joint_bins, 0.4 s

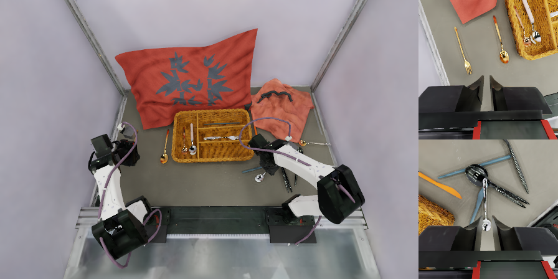R joints 32 76 44 -55 30 83, 201 -243 63, 29 -40 -87, -79 -62 2, 22. L joints 27 54 41 -41 29 33, 236 355 137, 68 -19 -71, -26 -97 1, 15. Camera -165 -2 963, 50 4 -86, 0 -100 -4

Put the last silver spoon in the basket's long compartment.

128 133 119 143 128 128 63 128 128 128 128 128 128 44
